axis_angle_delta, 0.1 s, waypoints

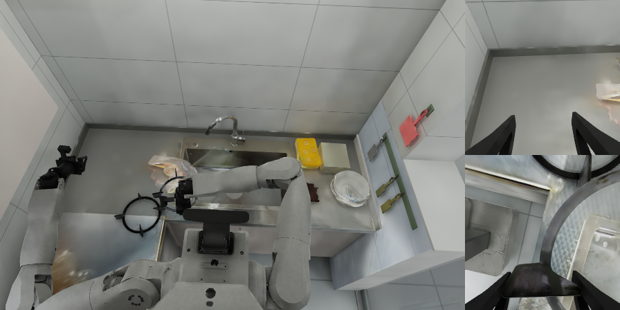R 396 206 341, -7 25 -97, 97 22 -1, 56. L 553 678 516, 87 -6 -49, -6 -100 1, 54. Camera -123 -39 1629, 55 0 -84, 3 -100 2

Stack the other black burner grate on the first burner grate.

right position: -1.8 3.8 0.3; rotation: 0.11 0.05 0.99 3.9; gripper: 1.5
left position: 0.0 0.0 0.0; rotation: 0.43 -0.89 -0.15 0.7; gripper: 5.5
